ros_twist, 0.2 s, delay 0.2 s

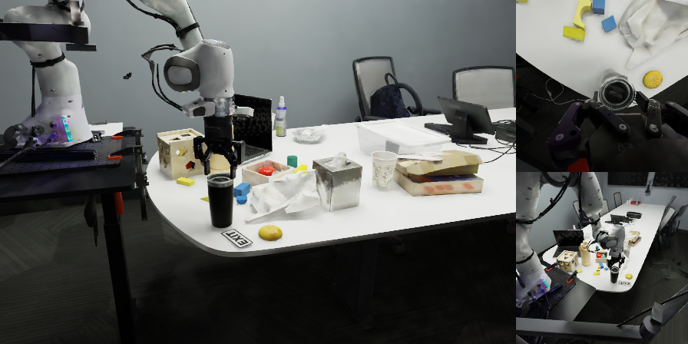R 416 -325 150, 0 0 -100, 79 -62 0, 74. Camera 231 -1378 559, 25 90 -35, 96 -27 0

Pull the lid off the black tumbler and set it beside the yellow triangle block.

twist: {linear: {x: 0.000, y: -0.001, z: -0.002}, angular: {x: 0.02, y: 0.01, z: -0.01}}
gripper: {position: 0.058}
